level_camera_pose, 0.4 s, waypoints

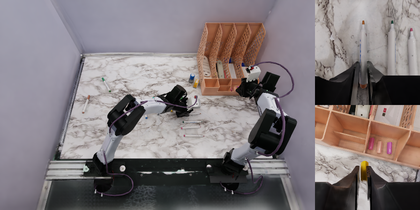R 453 834 562, -21 59 78, 97 1 25, 11. L 176 940 464, 78 62 4, 5 1 -100, 12. Camera 959, 0 88 48, 100 0 0
R613708390479559578597501525011 L544735366578562504505501400012

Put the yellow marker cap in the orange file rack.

R622720407497558581600498505000 L545735364577564505505501400026
